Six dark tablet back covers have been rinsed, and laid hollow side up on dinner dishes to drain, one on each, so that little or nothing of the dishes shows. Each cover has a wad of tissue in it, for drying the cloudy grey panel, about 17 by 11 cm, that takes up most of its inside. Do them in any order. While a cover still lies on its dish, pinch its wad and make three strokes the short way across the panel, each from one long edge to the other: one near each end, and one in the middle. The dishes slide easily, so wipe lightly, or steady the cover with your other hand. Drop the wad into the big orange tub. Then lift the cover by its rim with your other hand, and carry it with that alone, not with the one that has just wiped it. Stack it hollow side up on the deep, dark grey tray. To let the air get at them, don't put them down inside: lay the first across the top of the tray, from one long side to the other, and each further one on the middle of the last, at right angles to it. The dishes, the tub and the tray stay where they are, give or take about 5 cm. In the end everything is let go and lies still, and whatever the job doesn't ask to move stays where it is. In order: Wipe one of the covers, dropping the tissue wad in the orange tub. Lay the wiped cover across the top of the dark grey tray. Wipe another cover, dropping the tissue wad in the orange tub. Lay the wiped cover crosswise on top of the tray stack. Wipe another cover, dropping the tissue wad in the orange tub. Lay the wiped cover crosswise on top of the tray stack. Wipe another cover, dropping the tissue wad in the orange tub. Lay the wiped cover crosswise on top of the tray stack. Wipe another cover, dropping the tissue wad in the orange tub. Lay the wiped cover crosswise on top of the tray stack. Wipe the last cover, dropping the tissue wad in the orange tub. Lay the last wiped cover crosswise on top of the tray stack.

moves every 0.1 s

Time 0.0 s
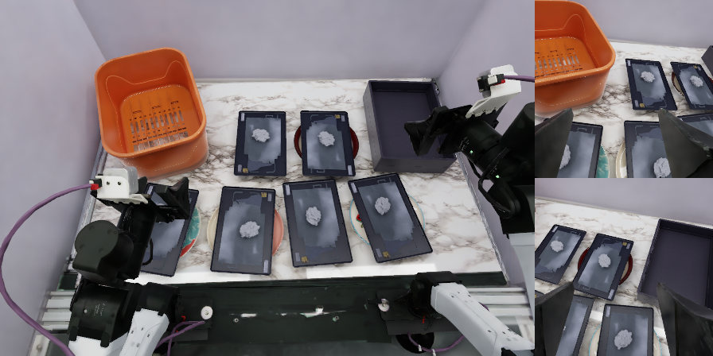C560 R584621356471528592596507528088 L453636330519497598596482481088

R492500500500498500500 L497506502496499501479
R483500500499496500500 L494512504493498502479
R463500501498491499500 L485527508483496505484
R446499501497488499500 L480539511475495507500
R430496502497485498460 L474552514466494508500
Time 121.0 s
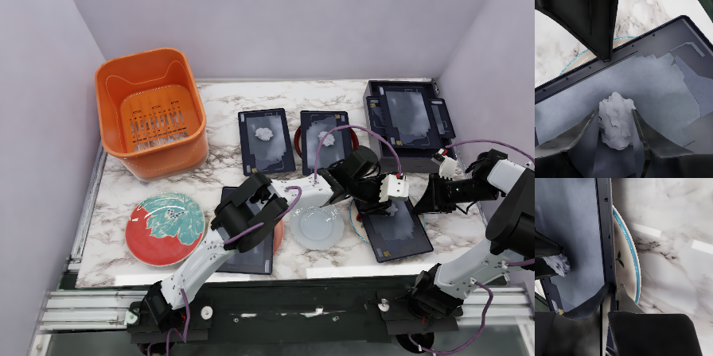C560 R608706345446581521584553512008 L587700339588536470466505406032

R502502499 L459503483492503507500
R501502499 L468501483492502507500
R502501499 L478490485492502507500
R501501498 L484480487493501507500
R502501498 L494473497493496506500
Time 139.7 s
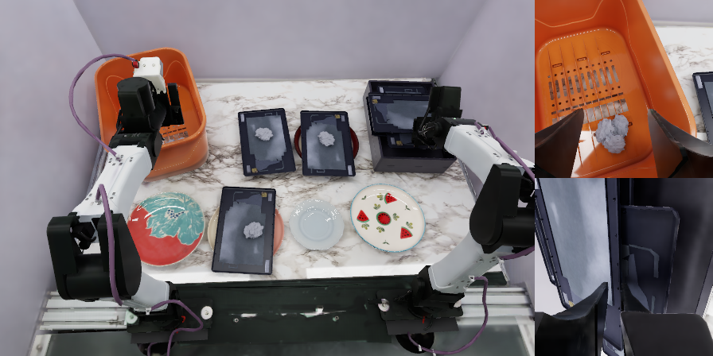C560 R612686393533575557493562422015 L438656396503533594600498497065

R499506496
R499506496
R499505496
R498505496
R499505496
R498505496
R499503496
R499501497
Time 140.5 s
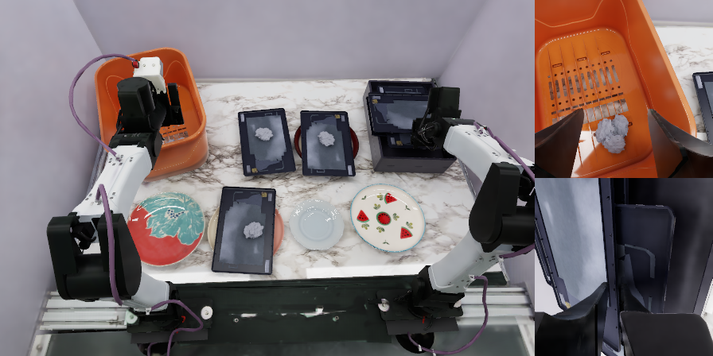C560 R612687392532576556492561421014 L438656396503533594600498497065

R500500497
hold
hold
hold
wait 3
R500494499 L507500492498502500510
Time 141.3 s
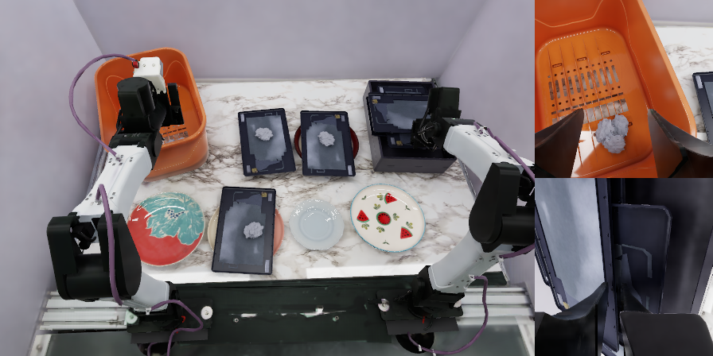C560 R612687392532577555492560421014 L438656396503533594600498497067

R501489499 L514501484497504500510
R500479499 L531501466492509500507
R500469499 L547500450488514500500
R500464500 L563501443484521501500
R501461503504500499500 L570505443480524502500
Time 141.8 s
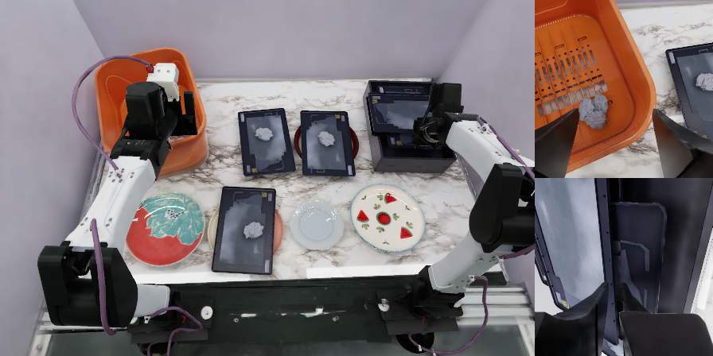C560 R612686390532579552492557418014 L449653386513538591599497487075

R494467503504496498500 L570520456476525504500
R486474503503492498500 L570528468474526506500
R469479501500483495500 L566537488475526507500
R451479500499475493500 L564548503475526509500
R433478498498465490500 L560560523476526511500
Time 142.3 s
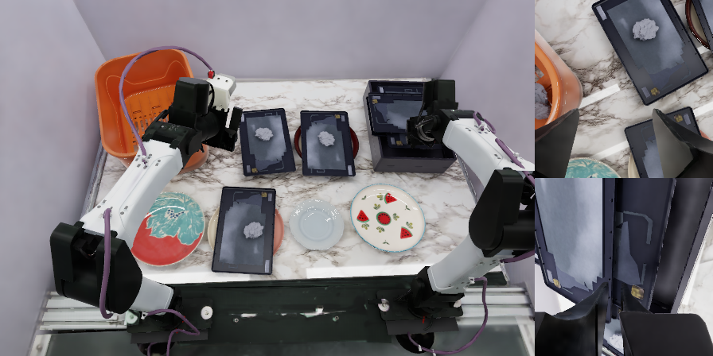C560 R603683388527581552505553415014 L480663378538564567589495455075

R424477496498460489500 L559564536478526512500
R420477494499456486500 L554558550481526511500
R419478493500455485500 L549552557484525511500
R419479493502454484500 L538540551487522509500
R419479493504453484500 L528532539489518508500
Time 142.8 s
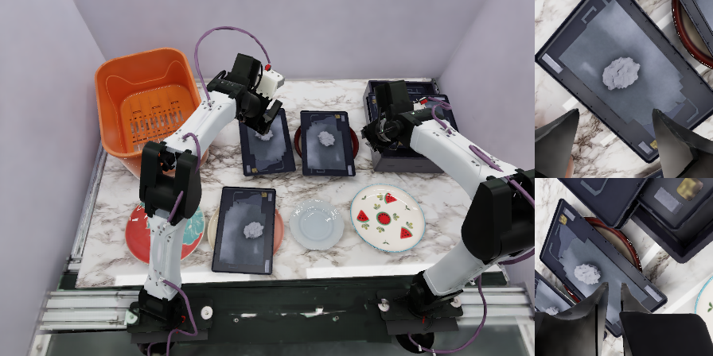C560 R573681384509582556556543429014 L500685403543579543575495434075

R418483494506453484500 L515521513490513506500
R417490495507453484500 L507511495491509504500
R417504497509453484500 L501507483492506503500
R416514499511453485500 L502502485494505502500
R424518502513458488500 L503502489496504501500
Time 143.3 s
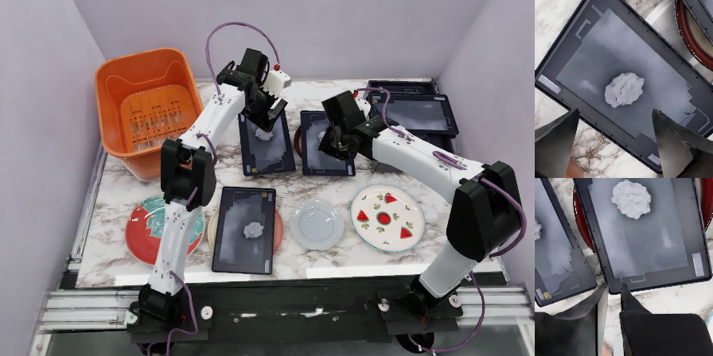C560 R543684379490582557592529474014 L501689406542584535570495429075

R430520504514462491500 L504501491497503500500
R449514507513472495500 L505501493497503500500
R464509508511480498500 L504501494497503500500
R479502509509488500500 L503501496
R486497510507492501500 L501503498
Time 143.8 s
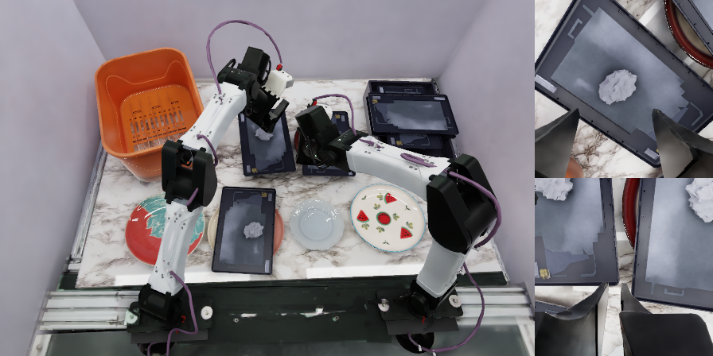C560 R529690379480578559597523503014 L503687405543584533568493427075

R489496509506495501500 L499506498
R490498507505496501500 L499506500
R491498507504497501500 L499503501
R491498506504497502500
R492499505503497501500
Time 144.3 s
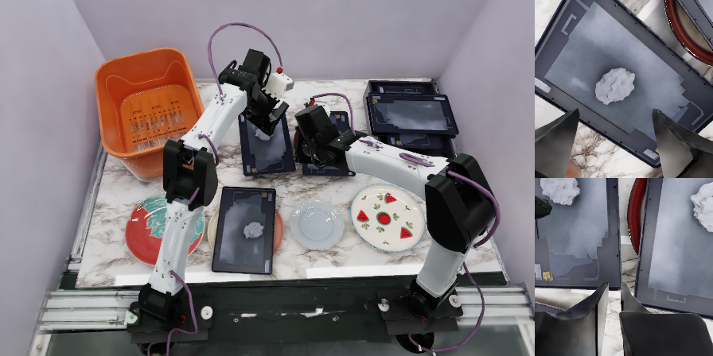C560 R528689380478577560597523506014 L502690404543585530567492427075

R493498503503498501500 L500498501
R496499502 L500497501
R498499501 L500497501
L500497501
L500498501
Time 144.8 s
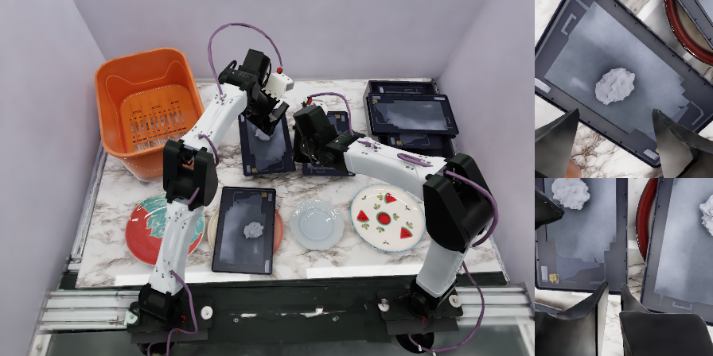C560 R526689381476575562597524509014 L502690404543585530567492427075

R502502499 L500498501
R502501499 L500498501
R502501499 L500498501
R502501500 L500498501
L500498501
L500498501
L500498501
L499498501
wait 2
R501504500 L500502502
R502508499 L501505503
R502516499 L503512506
R501521501 L505520509
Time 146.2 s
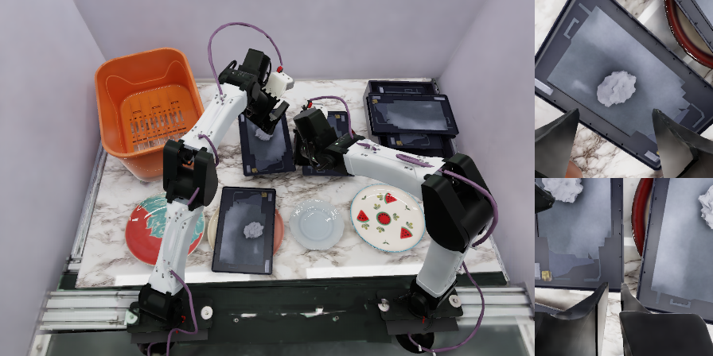C560 R527692380477576560597523508014 L503689405543584532567493426075

R499524503 L506528510
R497523505 L506535510
R496518506502500503500 L505535507
R495512507503500503500 L504530505
R494506507503500504500 L503525502
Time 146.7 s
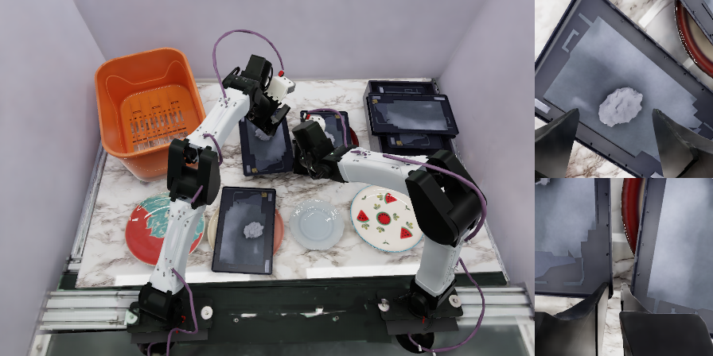C560 R527702379478577559597522508014 L504696408544584533567494426075

R495504506503500503500 L502523500
R496502505502500503500 L501521498
R497502504 L501519498
R498502503 L501518497497499501500
R498501503 L501516497497499501500
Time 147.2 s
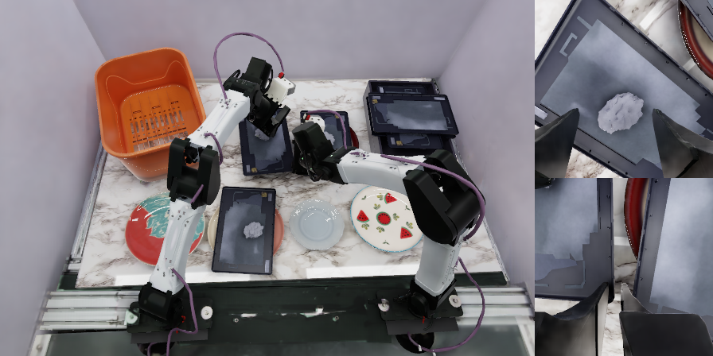C560 R527702380476576561597523508014 L505698409544583534567494426075

R498502503 L500516496497499501500
R498502503 L500516495497499501500
R499502502 L500515495497499501500
L501509498
L501502501
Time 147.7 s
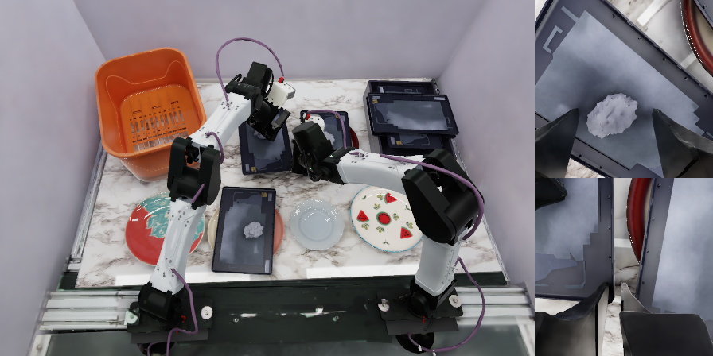C560 R526702381475575562597525509014 L505701408544584532568492427075

hold
hold
R501502499
hold
hold
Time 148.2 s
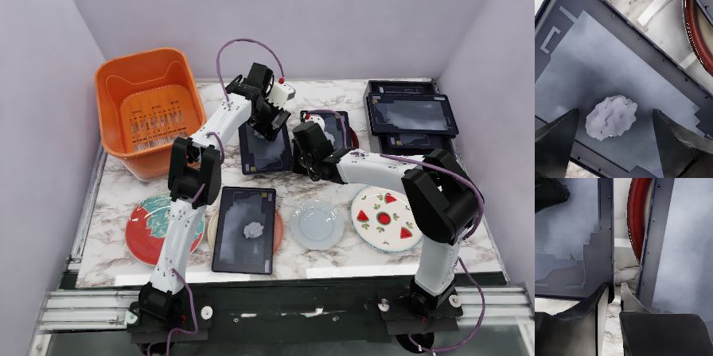C560 R526702381475575561596525509014 L505702408543584532568493427075

hold
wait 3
R501501499500500499486 L500498501500500500460
R501501499500500499486 L500498501500500500460
R502502499499500498492 L500499500500500500466
R502502498 L499500498499500501492
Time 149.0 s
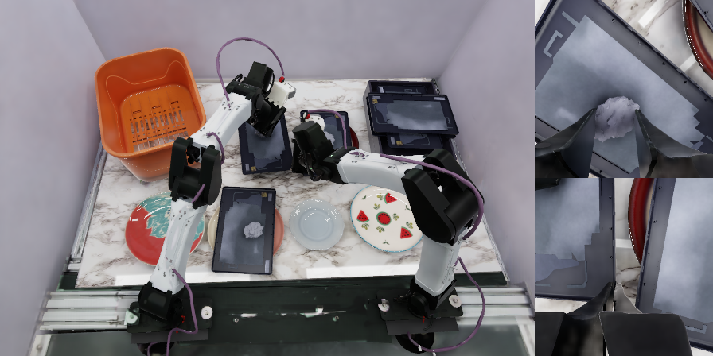C560 R526702381474574562596526509003 L505702408543584532568493427037

R502502498 L499501497499501501492
R502502498 L499501497499501501493
R502501498 L499495498
R502500498 L499489498
R502500498 L502472496503502497490
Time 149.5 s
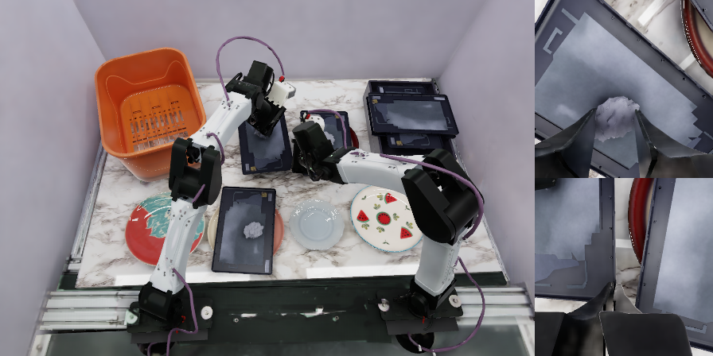C560 R526702381474574562596526509003 L505700408543584532568493427037

R502500498 L505460493505504495490
R502500498 L511452484511509488490
R502500498 L519438480519513480490
L527439476527518471490
L536440485536521463490
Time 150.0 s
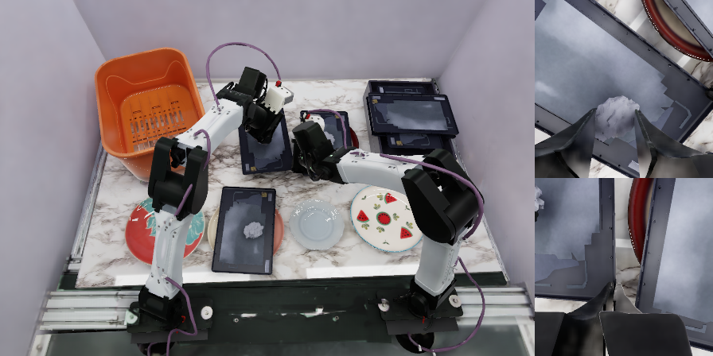C560 R526702381475575562596525509003 L506694397556576532561488422037

L540463490537522460490
L540484493535522460490
L536498496530519466490
L528500498526516470490
L520491504521511478490
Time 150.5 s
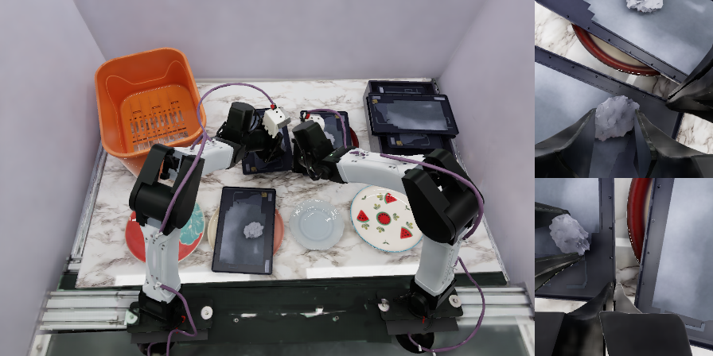C560 R526702381475575561596525509003 L516698390584541534541492409037

L512490506516508485490
L506486505511505491490
L503489502507503494490
L500495499504502496490
L499499497502502497490
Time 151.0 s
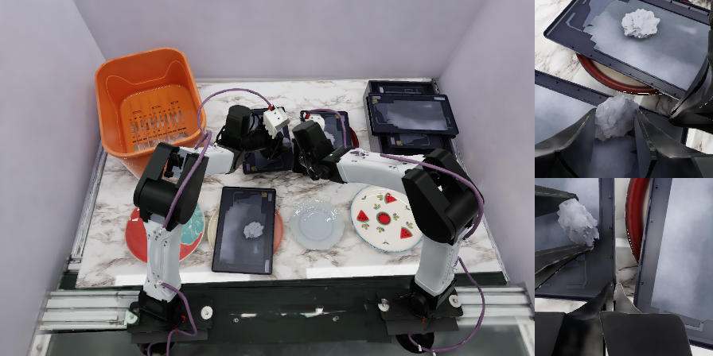C560 R526702381476575561597524508003 L519695392589530535537498407037

L498501496501502498490
L497502496
L497502496
L498501498
hold
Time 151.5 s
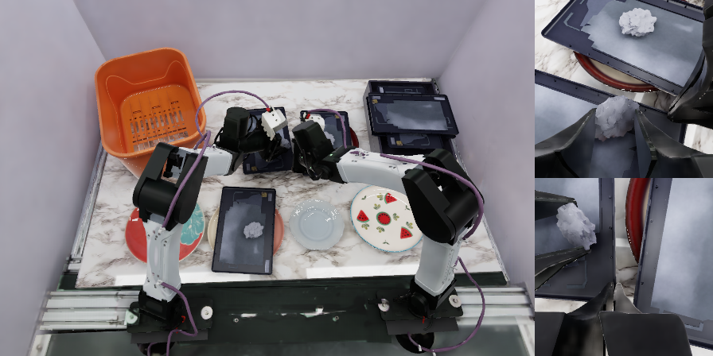C560 R526702381476575561597524508003 L518695391590528534536498407037

hold
hold
hold
hold
L501502501500500500505
L501504502501500499500
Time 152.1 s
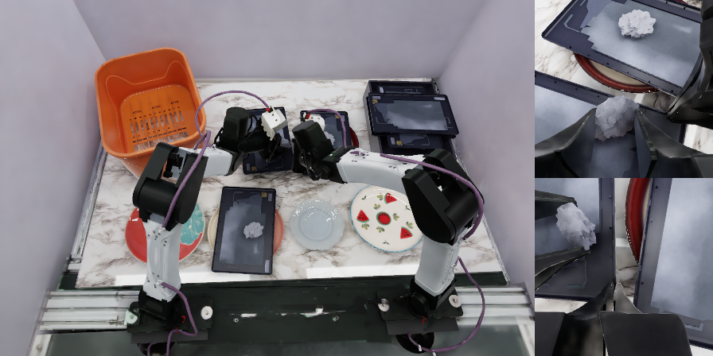C560 R526702381476575561597524508003 L518695391590528534536498407037

L502510502
L502515502
L501518501500499500500
L499518501499499501500
L492517500496494504500
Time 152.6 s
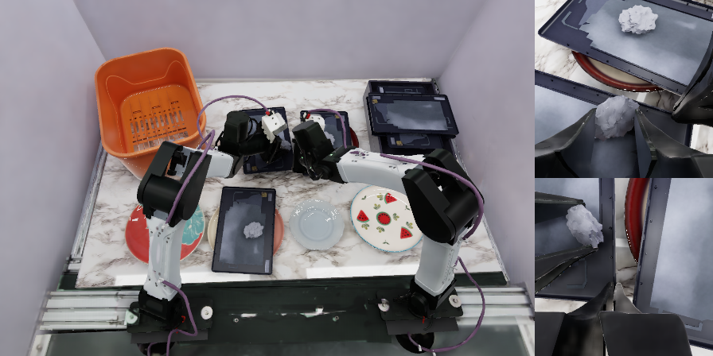C560 R526702381476575561597524508003 L519698391591526534535499406037

L485520499494490508500
L472521495490486512500
L459522491487482515500
L445522487484483518500
L437522486483486519500
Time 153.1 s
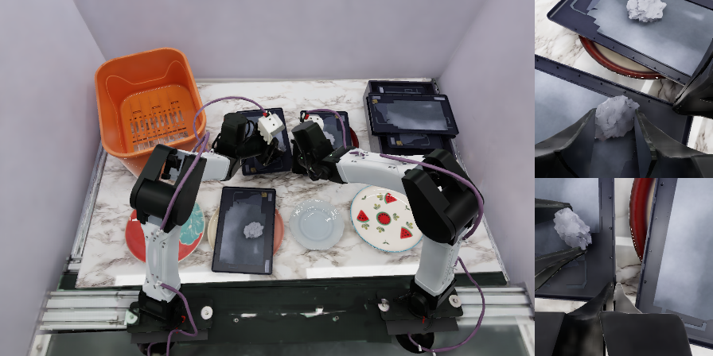C560 R526702380475575561596524510003 L513698390586532540543498410037

R502500502 L436520489484490519500
R502500501 L440516490485492517500
R502500502 L454511491488494514500
R502500502 L464505492490495511500
R502500501 L474495494492495509500
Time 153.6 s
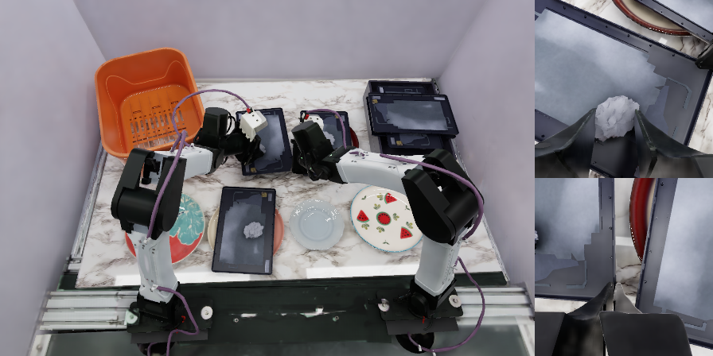C560 R526702380475576561596524510003 L499699389580545541548495413037

R502500501 L480484495493495508500
L491478503495495507500
R502500501 L502472512497495505500
L521470527501496504500
L535474537503497503500
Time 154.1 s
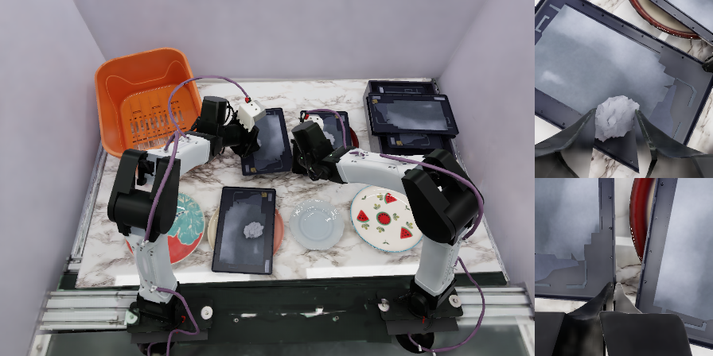C560 R526702380475576561596524510003 L498693394575550543553494415037

L548487540502499502500
L551503537
L540514529499499502500
L530514525500498501500
L517513515
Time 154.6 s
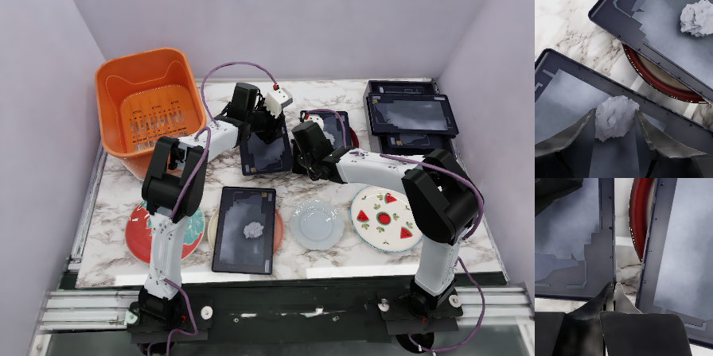C560 R526702380475576561597524510003 L515697405576550542551494414037

L510510512503498500500
L506507509504498500500
L505507508505499500500
L502510506503498501500
L499511504502496502500
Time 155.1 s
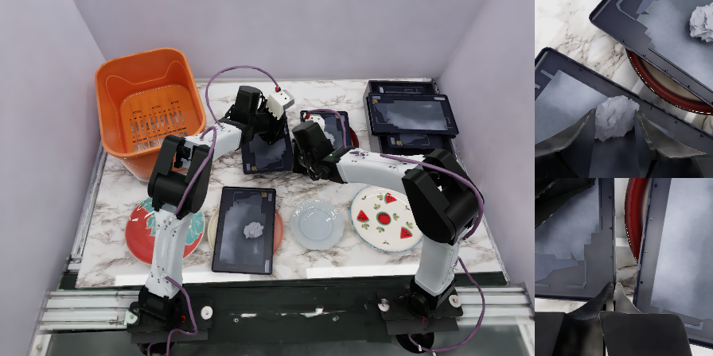C560 R526702381476575561597524508003 L516700407576548543552495415037

L486510503501491502500
R498501499 L474509503501486502500
R497500498 L459508500500481503500
R497500498 L445508497497476504500
R497500499 L433508495494473505500
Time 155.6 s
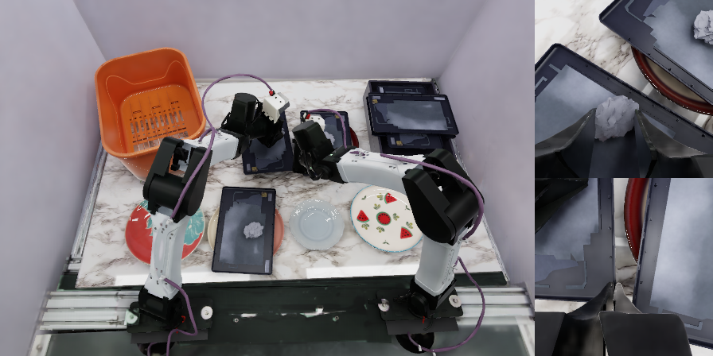C560 R526702381476576561597524508003 L513699406574542552559496419037

R498500499 L426508496493472506500
L432509496493475507500
L442509495493478507500
L457502494492483508500
L466495494492487508500
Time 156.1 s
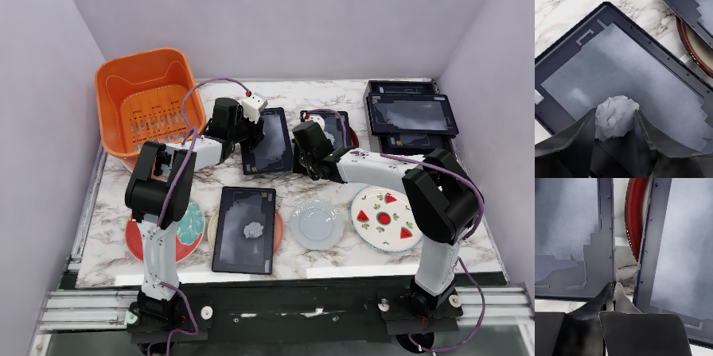C560 R526702381476576561597524508003 L498699405564545563572493431037

L473485498493486507500
L478476502494485506500
L493473516496479505500
L507470528498475504500
L526470539502472503500
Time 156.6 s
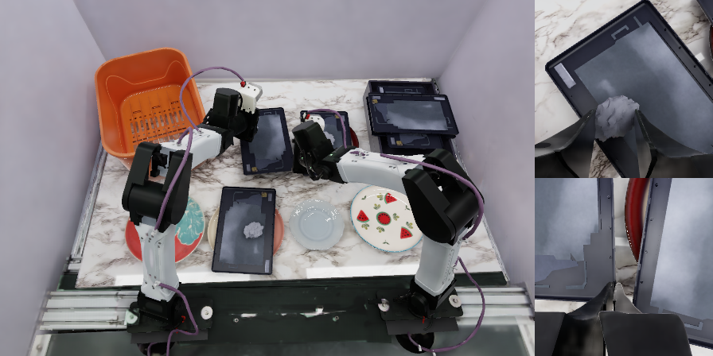C560 R526702381476576561597524508003 L494693410548551571585494447037

L541483541502472502500
L543505535500476502500
L537517531499479501500
L519519522500485501500
L510514516502490501500
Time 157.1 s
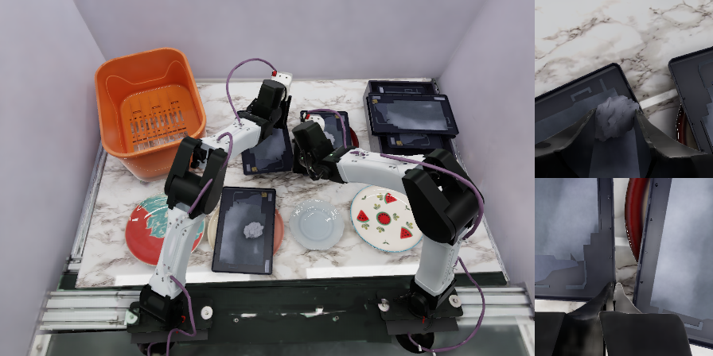C560 R526702381476576561597524508003 L514698422535551578593494463037

L500509509503493501500
L500503509504495500500
L499506508504496501500
L498511506503496502500
L492510504502497502500
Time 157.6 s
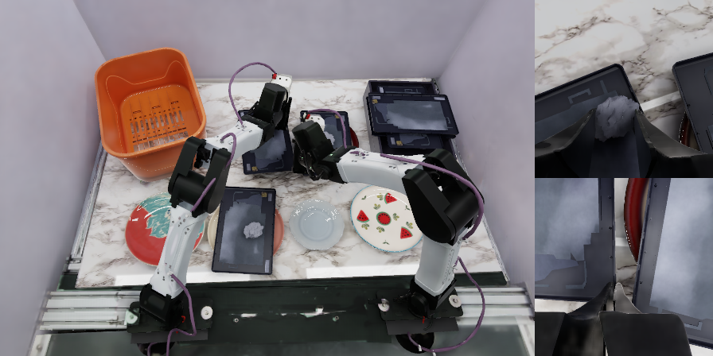C560 R527702381476576561597524508003 L514700423534549580593493464037

L485509502502498503500
L472508499501498503500
L459508496500499504500
L443507493498498505500
L430506492496496508500
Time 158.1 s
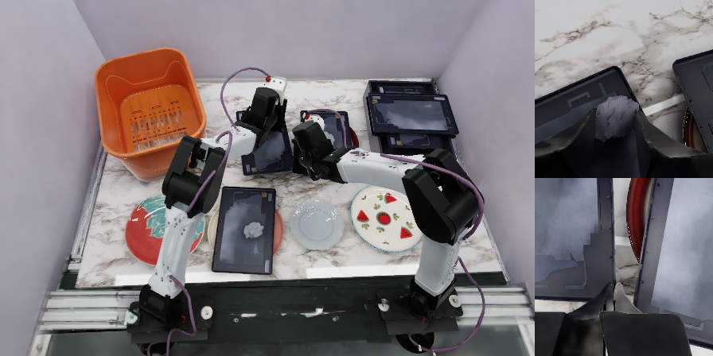C560 R526702380475576560596524510003 L511699422541543581591489460037

L425506493495494509500
R503500503 L426506494495492510500
R505500503 L439504494494492511500
R505500503 L454502492493493511500
R505500503 L467494492494495510500
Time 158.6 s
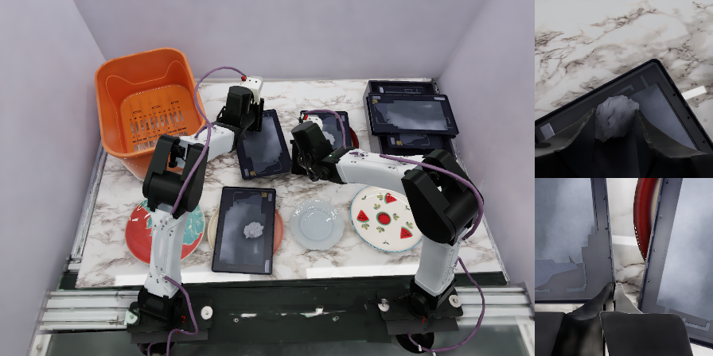C560 R525702380474576560596525511004 L495699422537545581593490464037

R504500503 L475484491494495509500
R504500503 L478481493496496508500
R504500503 L481478497499496507500
R504500503 L485478500501496506500
R504500503 L487477502502496505500
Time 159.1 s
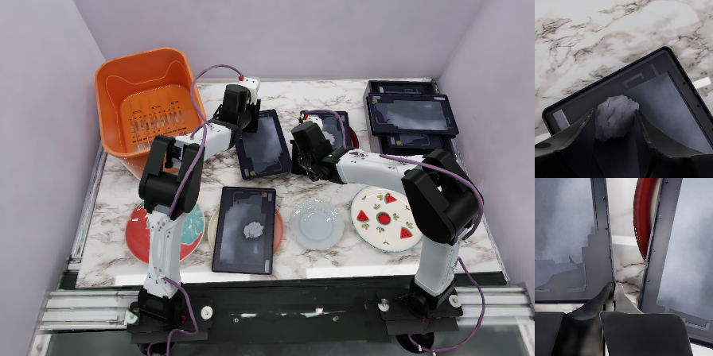C560 R525702380474576560596525511004 L492699420535551579593491465037

R504500503 L488477502502496505500
R504500503 L488476502502497505500
R504500502 L488476502502497505500
R503500502 L488476502503496505500
R503500502 L490478503503497504500
L495479505504498502500
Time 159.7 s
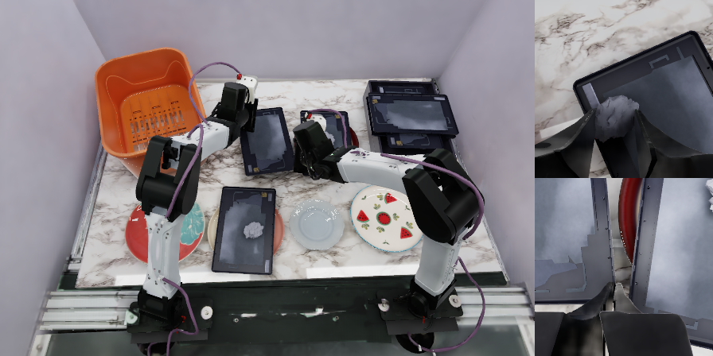C560 R528702381479575562597523506004 L489697419530553579594495468037

R493500497500497501497 L501483506504500500500
R490500495500495502497 L503490504503500499500
R490500495500495502497 L504497502
R490500495500496502497 L503501501
R491500496500496502497 L503501501
R492500497500496502497 L504501500
R492500497500496502497 L503501500
R493500497500497502497 L503501500
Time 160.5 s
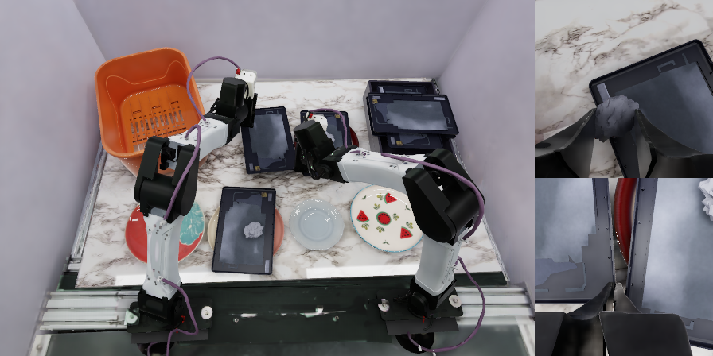C560 R528702382479575562597522505003 L488694421529551581595497468037

R494500498500497502497 L503501501
R494499498500497502497 L502501501
R495499498 L502502500
R496499498 L501502500
R497499498 L502502500
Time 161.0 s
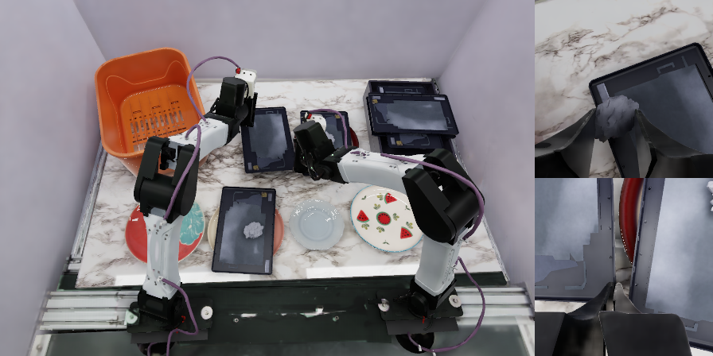C560 R527703381477575562597524508003 L488693421529550581595497468037

R498499499 L501503499
L500503499
L500503499
R499499500 L500498499
R498499500 L500492499
R494499499 L499477499
R490499498 L499462499
R487499497 L492443496500499500500
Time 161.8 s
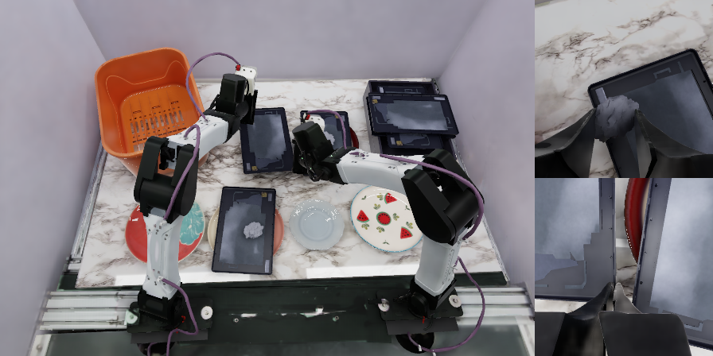C560 R526703380476575562597524509003 L489689422529551581595496468037

R485499498 L484430492500498500500
R489499501 L465426484500494500500
R493499504500503500498 L446428480499491500500
R497499506500504500516 L426444473497487501500
R499498506500504500516 L415457470496485501500
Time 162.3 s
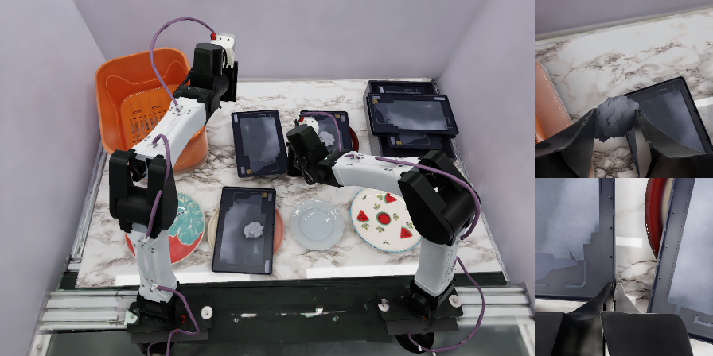C560 R522703379474575561596524511010 L473661419522546586597496477037

R500495506500504500514 L413477467495485501500
R501493506500504499500 L415494465494486501500
R501485508500504499500 L425511466493488501500
R501476511501504500500 L434518470493489500500
R499475525503505503500 L454518477494493501529
